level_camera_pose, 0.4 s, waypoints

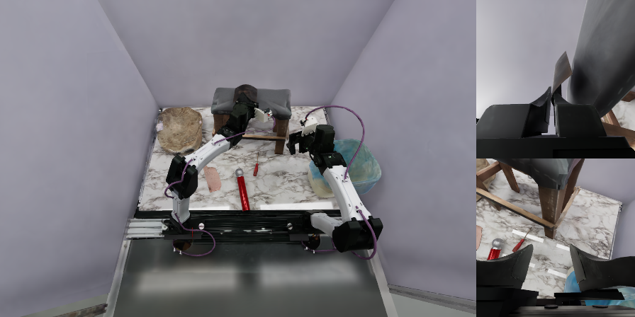R 269 737 478, -29 50 81, 93 -5 36, 83. L 25 622 648, 33 0 95, 8 100 -3, 4. Camera 978, -1 89 46, 100 1 0
R567684370471550581593495536083 L506656412533500595508600497004

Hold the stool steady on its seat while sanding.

R567684370471550581593495536084 L508659417533502595505600496000
